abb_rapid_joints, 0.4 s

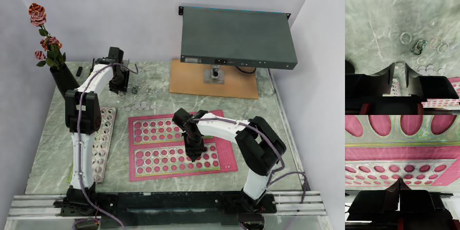R joints 43 102 62 -50 0 39, 185 -101 17, 0 -1 -100, 8 -100 1, 0. L joints -9 137 118 -49 -2 -2, 520 228 38, 39 -3 -92, -11 -99 -1, 30. Camera -170 6 949, 52 -2 -85, -2 -100 1
T_ROB_R: MoveAbsJ [43.4,102.5,61.9,-49.6,0.1,38.6], vmax, fine, tool0;
T_ROB_R: g_MoveTo 0.0;
T_ROB_L: MoveAbsJ [-8.9,136.7,118.3,-49.4,-1.6,-2.1], vmax, fine, tool0;
T_ROB_L: g_MoveTo 30.4;

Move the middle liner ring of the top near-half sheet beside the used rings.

T_ROB_R: MoveAbsJ [43.3,102.5,60.9,-49.8,-0.1,38.4], vmax, fine, tool0;
T_ROB_L: MoveAbsJ [-8.1,138.6,121.3,-46.3,-0.4,-0.2], vmax, fine, tool0;
T_ROB_L: g_MoveTo 22.1;
